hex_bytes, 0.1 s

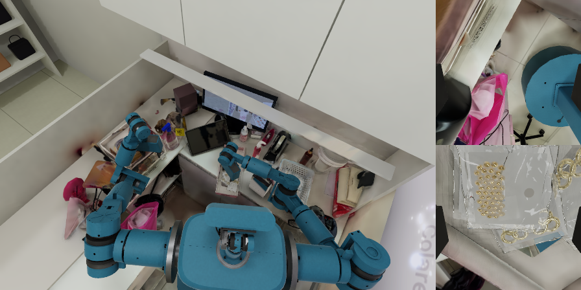R 88 1235 585, 0 100 1, 51 1 -86, 72. L -309 1057 607, 3 100 3, 99 -3 -11, 72. Camera 1288, 2 85 53, 100 -2 0

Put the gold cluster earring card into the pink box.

8077E96D18547F8800000800800800800800800000
